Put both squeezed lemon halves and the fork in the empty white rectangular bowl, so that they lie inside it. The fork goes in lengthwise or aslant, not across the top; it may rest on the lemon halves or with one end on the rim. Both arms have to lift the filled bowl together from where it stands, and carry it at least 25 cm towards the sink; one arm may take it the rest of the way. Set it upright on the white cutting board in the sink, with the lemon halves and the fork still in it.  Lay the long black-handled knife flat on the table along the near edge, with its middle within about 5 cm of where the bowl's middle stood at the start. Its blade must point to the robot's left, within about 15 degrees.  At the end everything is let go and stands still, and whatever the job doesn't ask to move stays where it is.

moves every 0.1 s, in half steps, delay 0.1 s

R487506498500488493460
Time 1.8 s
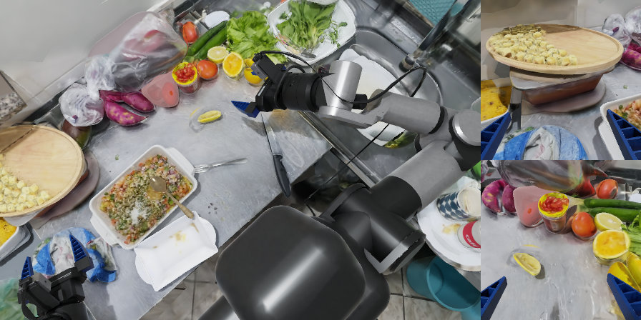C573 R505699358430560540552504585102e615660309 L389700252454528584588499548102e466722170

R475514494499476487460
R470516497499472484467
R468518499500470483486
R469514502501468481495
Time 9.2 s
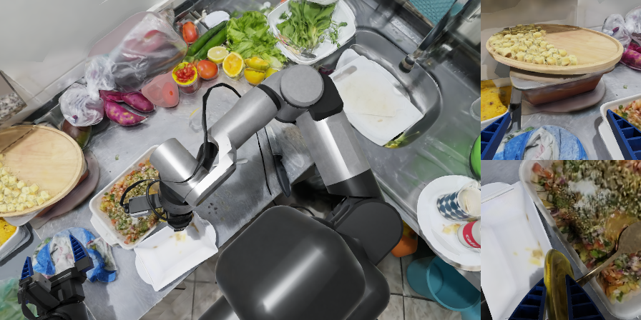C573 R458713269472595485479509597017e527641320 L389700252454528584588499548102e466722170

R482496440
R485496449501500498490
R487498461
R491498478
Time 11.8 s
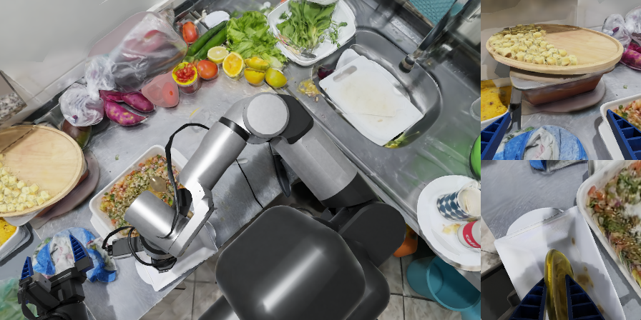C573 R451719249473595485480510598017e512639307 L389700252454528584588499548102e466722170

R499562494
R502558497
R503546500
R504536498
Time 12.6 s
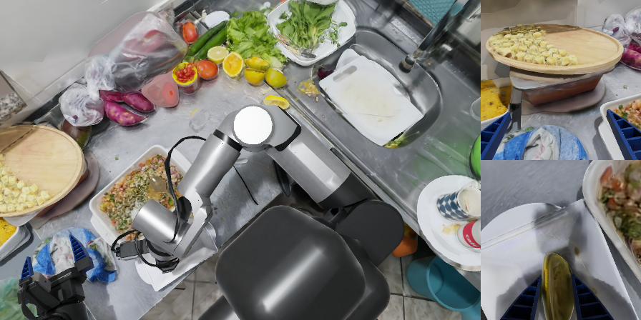C573 R451733248474595484481511598029e510647306 L389700252454528584588499548102e466722170

hold
hold
hold
R503476502
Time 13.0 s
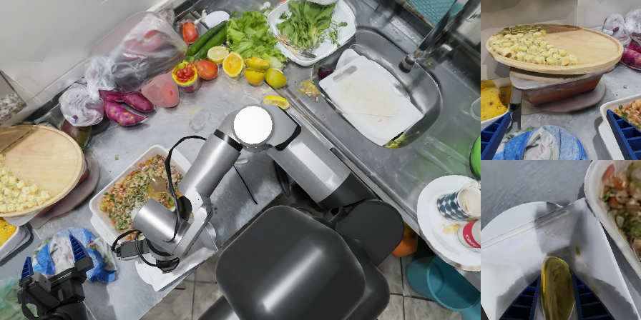C573 R451733248474595484481511598030e510647306 L389700252454528584588499548102e466722170

R505450504
R504434508
R508432513
R516442529503500502500
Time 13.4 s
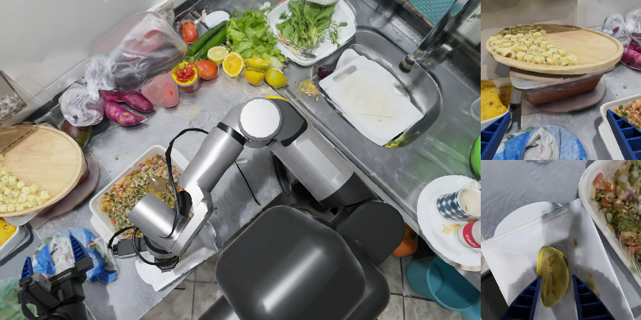C573 R453721250475595484482512598030e513642309 L389700252454528584588499548102e466722170

R525454541
R532474551503500502500
R535488558
R539496558503500502500
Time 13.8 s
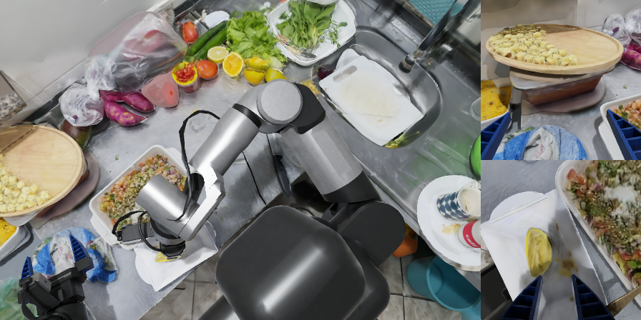C573 R458715260473595486481509598030e521638315 L389700252454528584588499548102e466722170

R539498558
R537500557
R537500557500500503500
R537498557
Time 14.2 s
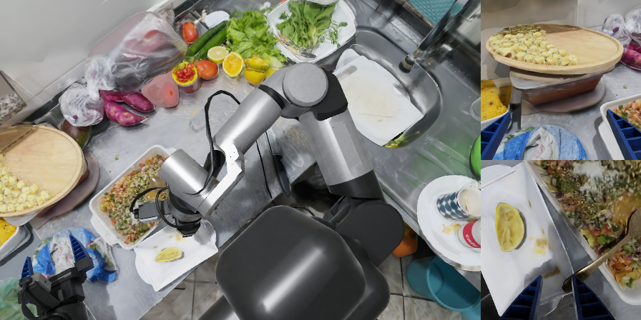C573 R466715272472595487481507598030e533637323 L389700252454528584588499548102e466722170

R536498559503500502500
R537500557
R537500557502500504500
R537500557
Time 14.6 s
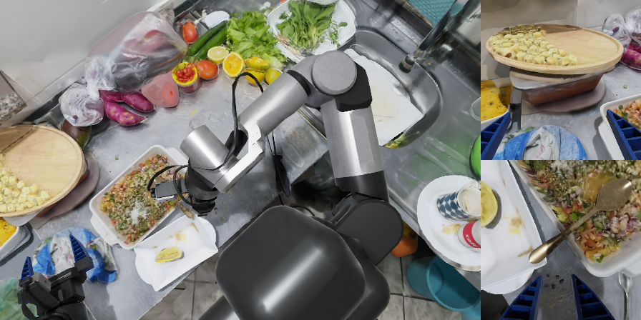C573 R474714285470595489481505598030e547637328 L389700252454528584588499548102e466722170

R537502557502502501500
R537502557
R537502557500502503500
R538502560502502504500
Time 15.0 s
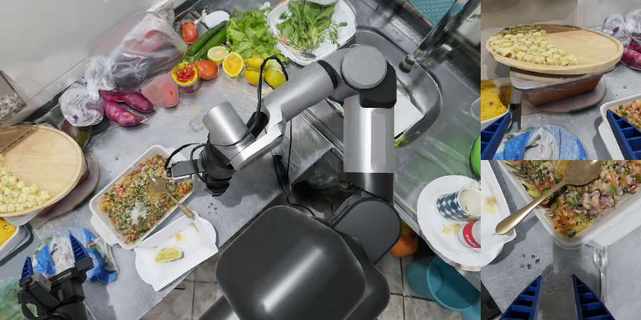C573 R481714297469594490481504598030e560637330 L389700252454528584588499548102e466722170

R539504558
R536510556502502501500
R535514558e557514497
R522510534e534514498
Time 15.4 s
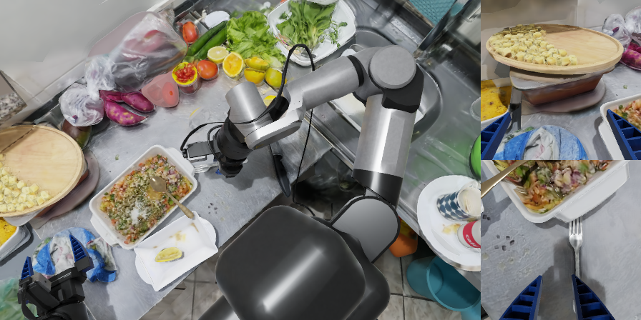C573 R489716309467594492481502598030e572638330 L389700252454528584588499548102e466722170

R515520523502502501500
R512532524
R518536523
R511520513
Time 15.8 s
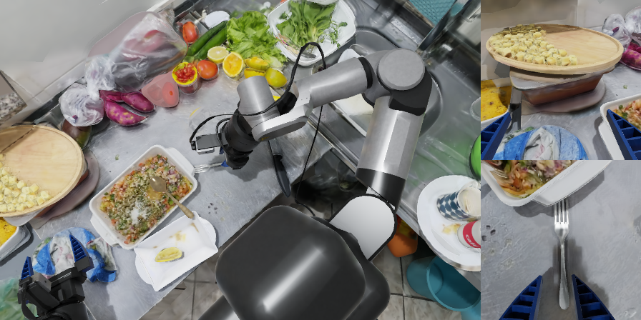C573 R492721314467594493481501598030e576640329 L389700252454528584588499548102e466722170

R505518506
R500522503
R502524501
R500520500
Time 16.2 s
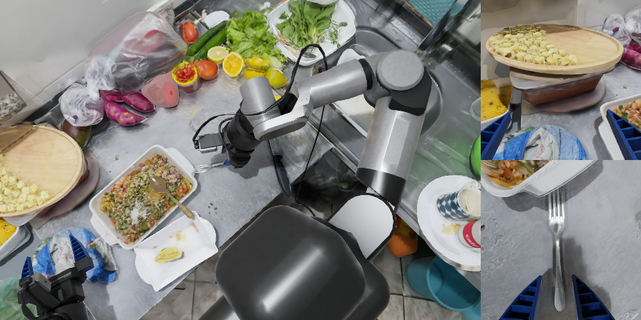C573 R492724315467594493481501598030e577641330 L389700252454528584588499548102e466722170

R500518500
R500516500
R500514500
R500514500
